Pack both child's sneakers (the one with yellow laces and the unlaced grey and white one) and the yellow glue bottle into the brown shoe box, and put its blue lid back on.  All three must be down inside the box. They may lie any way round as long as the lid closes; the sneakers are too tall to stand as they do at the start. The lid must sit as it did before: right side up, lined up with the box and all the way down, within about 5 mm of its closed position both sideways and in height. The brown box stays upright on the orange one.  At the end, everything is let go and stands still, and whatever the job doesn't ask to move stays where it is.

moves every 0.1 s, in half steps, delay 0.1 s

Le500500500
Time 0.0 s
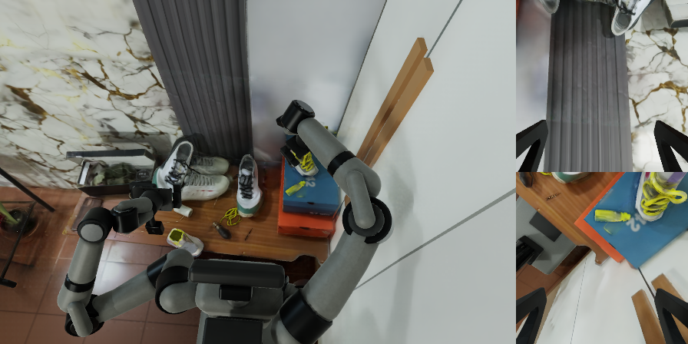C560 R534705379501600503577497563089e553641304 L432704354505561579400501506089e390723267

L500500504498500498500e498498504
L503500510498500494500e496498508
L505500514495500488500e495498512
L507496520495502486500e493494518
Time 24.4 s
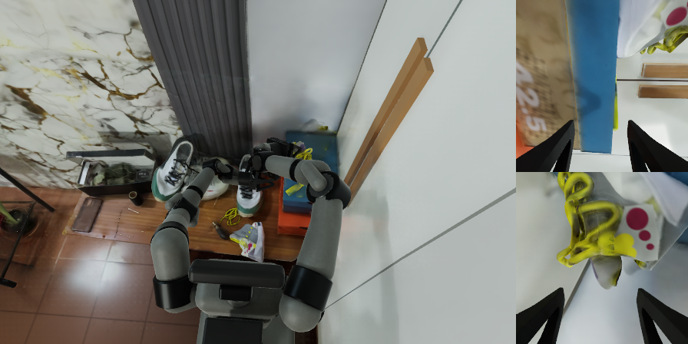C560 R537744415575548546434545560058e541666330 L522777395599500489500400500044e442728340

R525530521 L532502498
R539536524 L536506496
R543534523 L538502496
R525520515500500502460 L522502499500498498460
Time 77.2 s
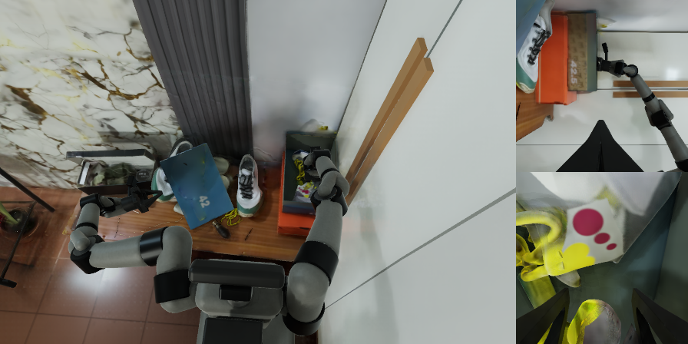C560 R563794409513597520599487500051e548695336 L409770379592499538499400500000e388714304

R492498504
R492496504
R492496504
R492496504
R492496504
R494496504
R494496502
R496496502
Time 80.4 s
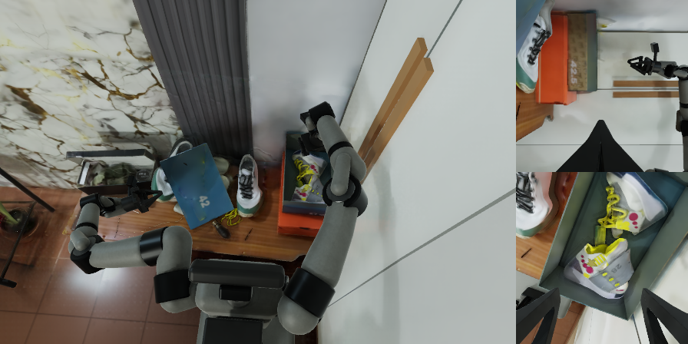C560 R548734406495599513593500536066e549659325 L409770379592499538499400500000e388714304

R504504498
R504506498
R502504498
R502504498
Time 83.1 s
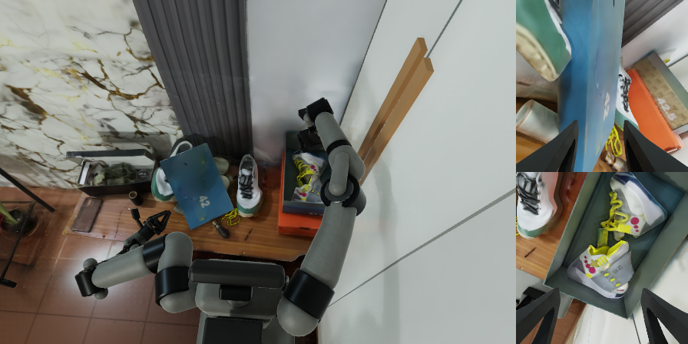C560 R547732406494599513593501536066e547658324 L408807374561505579551421466037e389727290

L498520508506494506500
L500520508506494506500
L506520502504494504500
L500518500502494504500
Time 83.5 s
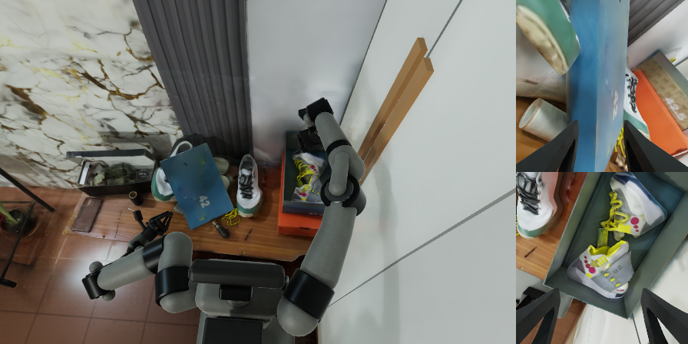C560 R547732406494599513593501536066e547658324 L408811375558504581555424464037e391732290

L498516502
L498516502502496504500
L500514504504496504500
L502510504
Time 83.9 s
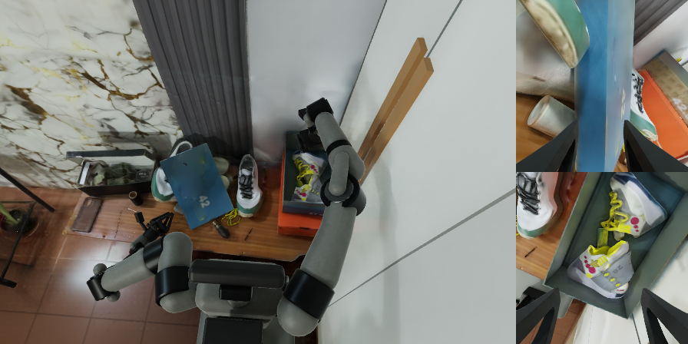C560 R547732406494599513593501536066e547658324 L408814376556504583557426465037e393735289

L500506500
hold
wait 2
L509502519
L522502539
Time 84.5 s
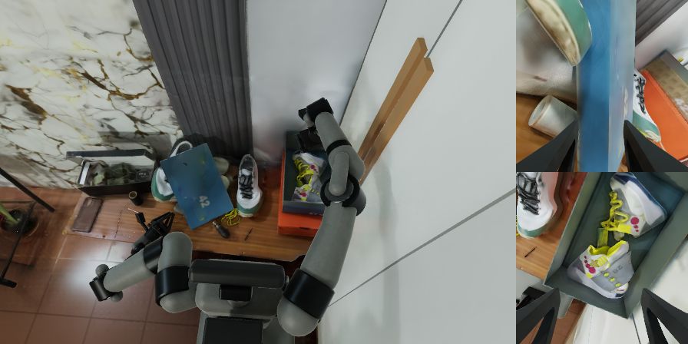C560 R547732406494599513593501536066e547658324 L409815376555504583558427465037e394737290

L533502548
L531494552
L518496535
L514498527
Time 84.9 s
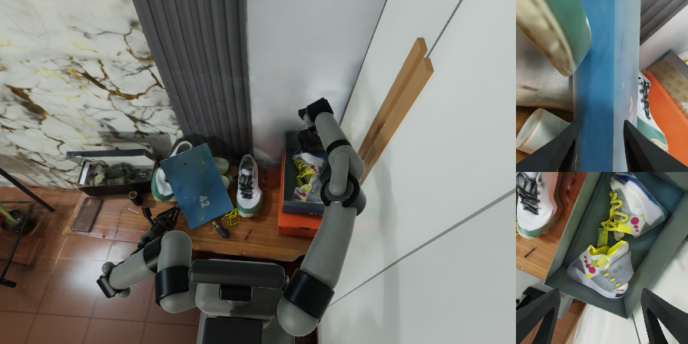C560 R547732406494599513593501536066e547658324 L414816383555503583558427464037e397740292

L514500525
L514500525
L511496517
L507498516
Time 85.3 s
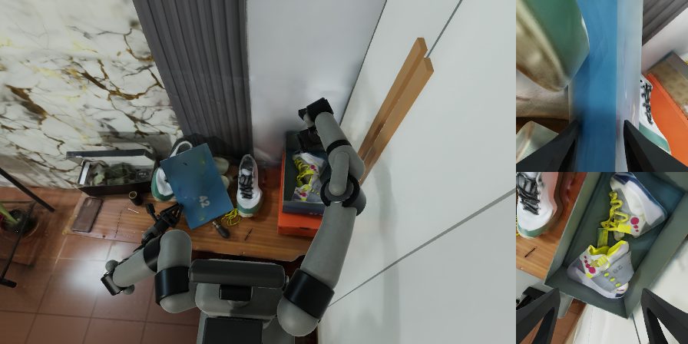C560 R547732406494599513593501536066e547658324 L416816387555503583558427464037e399741294

L507498514
L509498517
L507498518
L507498516
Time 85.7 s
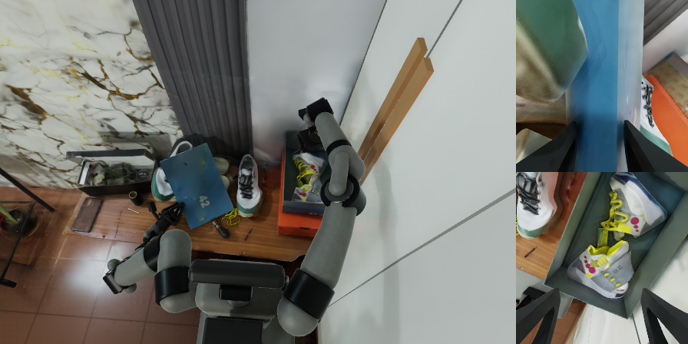C560 R547732406494599513593501536066e547658324 L418816389555503583558427464037e400742295

L507498514
L503498510500500500463
L500498506500500500463
L498500504498498502476
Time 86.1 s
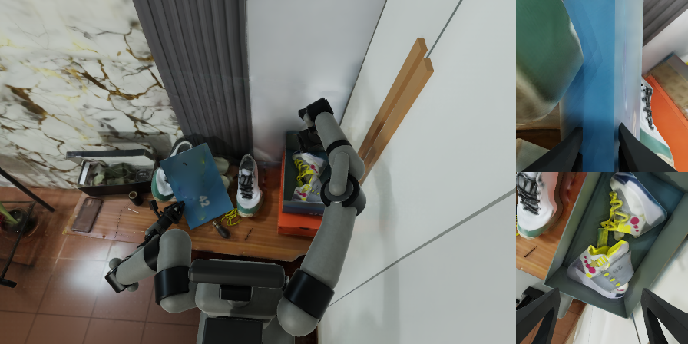C560 R547732406494599513593501536066e547658324 L419816391556502583558427464023e400742296

L496504500498498502479
L498504500498498500480
L498504500498498500480
L496504500
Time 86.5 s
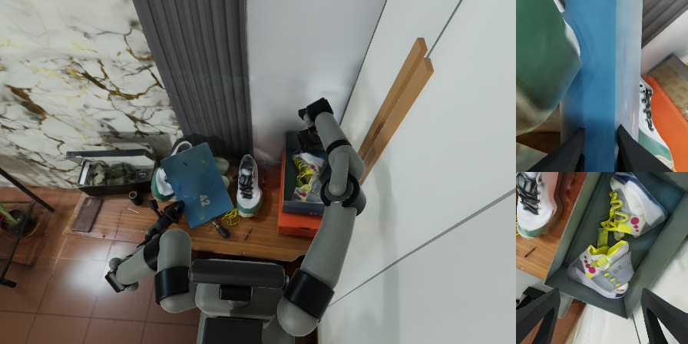C560 R547732406494599513593501536066e547658324 L419816391555503583558427464021e400742297

L496502500
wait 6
L498484498502504496490
L498468494505510490490
L499454488509516485490
L498448492511514483481
L500444492511514483484
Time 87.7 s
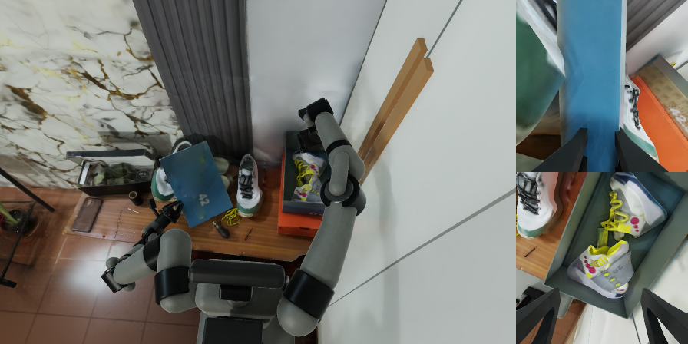C560 R547732406494599513593501536066e547658324 L419809390561496579550424458016e398740296

L501442490509514483485
L505436488509514483487
L507430488511514483487
L507430486511514483487
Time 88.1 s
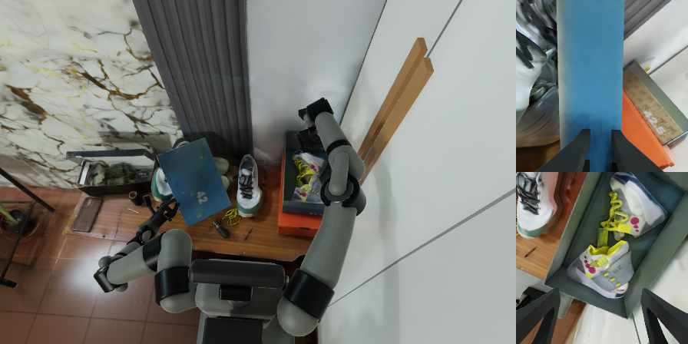C560 R547732406494599513593501536066e547658324 L419799388567487573539422450014e394735295

L507430486511514483490
L505454490507510490490
L504476496506506494490
L506490498504502496490
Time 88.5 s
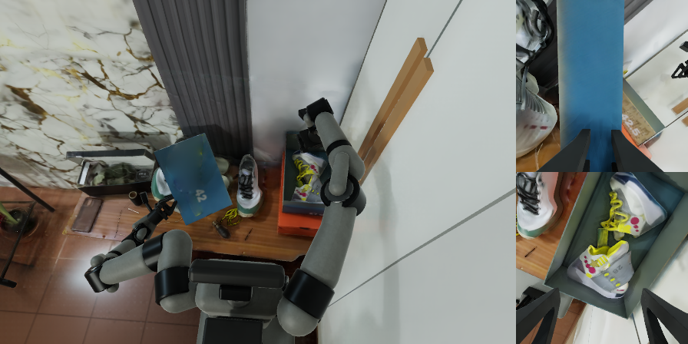C560 R547732406494599513593501536066e547658324 L419792386570481569532422446013e392731294

L506490498
L504490498
L506490500
L504490500
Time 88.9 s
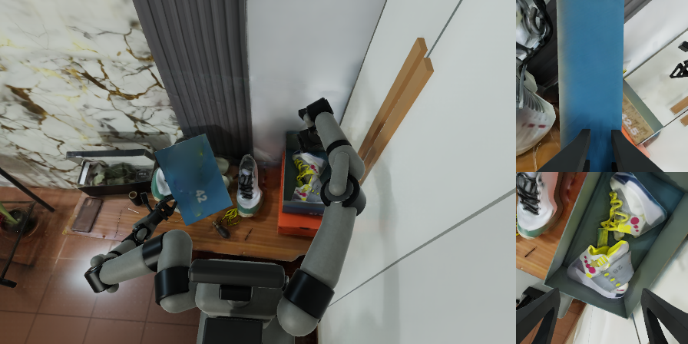C560 R547732406494599513593501536066e547658324 L420792386570480569531422446013e391731294

L500494502
L502496500
hold
hold
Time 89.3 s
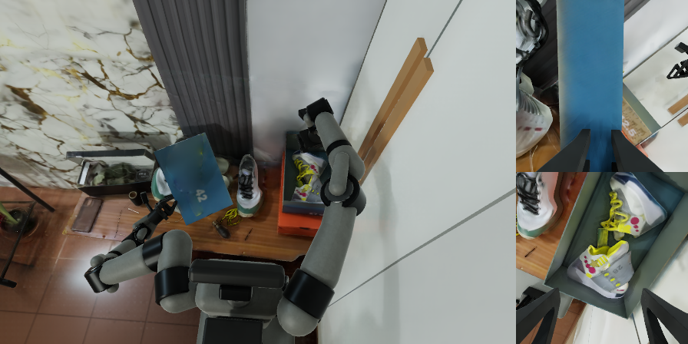C560 R547732406494599513593501536066e547658324 L420791386570479568530422445013e391730295

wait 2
L520476507488512497490
L541452514476522493490
L549436523470526496490
L542430530472524498490
L544432527472524498490
